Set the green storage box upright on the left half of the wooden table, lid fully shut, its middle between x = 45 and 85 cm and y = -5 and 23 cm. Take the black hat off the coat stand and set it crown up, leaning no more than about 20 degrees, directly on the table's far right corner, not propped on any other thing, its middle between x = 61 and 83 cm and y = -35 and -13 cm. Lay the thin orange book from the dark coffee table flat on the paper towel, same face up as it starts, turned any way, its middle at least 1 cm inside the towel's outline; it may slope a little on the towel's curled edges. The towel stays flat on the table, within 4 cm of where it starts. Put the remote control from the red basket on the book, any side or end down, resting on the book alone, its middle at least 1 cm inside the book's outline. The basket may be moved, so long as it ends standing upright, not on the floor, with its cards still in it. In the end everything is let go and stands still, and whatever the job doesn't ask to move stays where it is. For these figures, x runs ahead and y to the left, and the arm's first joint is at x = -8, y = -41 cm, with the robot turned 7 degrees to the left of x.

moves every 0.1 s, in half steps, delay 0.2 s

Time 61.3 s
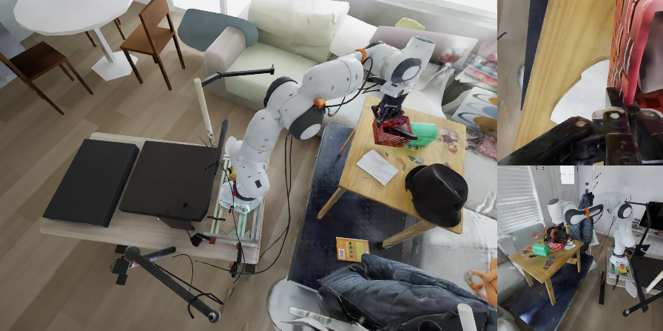C562 R641708413499597475599497487003e534642379

R520484559499516496497
R520488561501516496497
R520490565501518496497
R519492573501518496497
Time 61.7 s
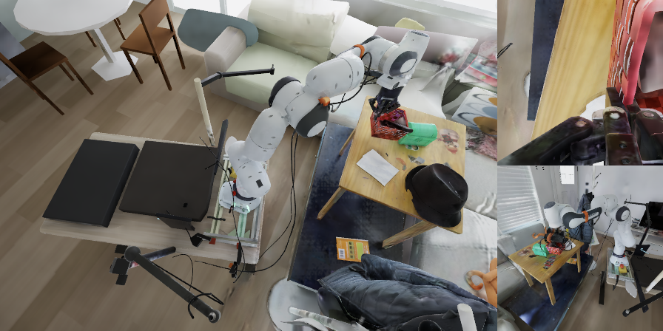C562 R642710425499597475599497484003e539646384

R516488559499516496497
R516496561499516496497
R516502563499516494497
R518506563499518494497
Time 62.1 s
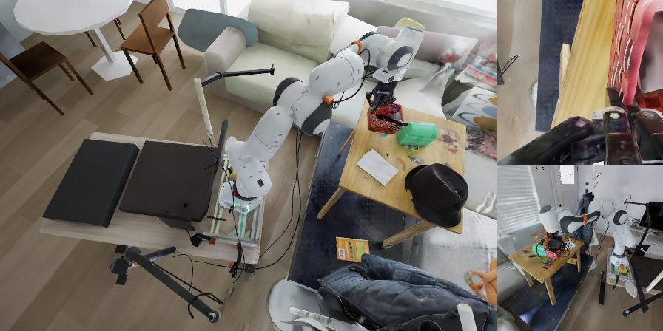C562 R642713436497597475598498481003e543651389

R516518547499516494497
R516524528499514496497
R517520510501512496497
R520514499501512494497
